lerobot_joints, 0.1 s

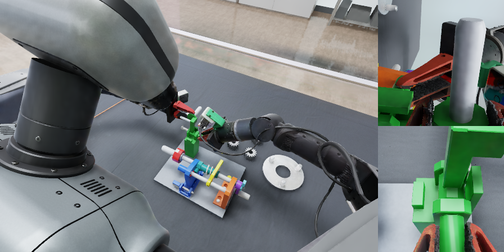R joints 22 145 -73 1 -37 -27, 419 -14 123, 0 77 -64, 100 -1 -1, 14. L joints -12 143 -95 -89 43 25, 444 51 164, -2 -100 0, 9 0 100, 31. Camera 4 -197 696, 57 33 -76, 50 -87 0
{"right_j1.pos": 22.1, "right_j2.pos": 145.0, "right_j3.pos": -72.7, "right_j4.pos": 1.0, "right_j5.pos": -37.3, "right_j6.pos": -26.7, "right_grip.pos": 17, "left_j1.pos": -12.1, "left_j2.pos": 143.4, "left_j3.pos": -95.4, "left_j4.pos": -89.5, "left_j5.pos": 42.7, "left_j6.pos": 25.0, "left_grip.pos": 37}

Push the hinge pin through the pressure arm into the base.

{"right_j1.pos": 22.1, "right_j2.pos": 145.5, "right_j3.pos": -72.5, "right_j4.pos": 1.4, "right_j5.pos": -36.4, "right_j6.pos": -27.1, "right_grip.pos": 0, "left_j1.pos": -12.1, "left_j2.pos": 143.8, "left_j3.pos": -96.0, "left_j4.pos": -89.7, "left_j5.pos": 43.0, "left_j6.pos": 23.1, "left_grip.pos": 0}
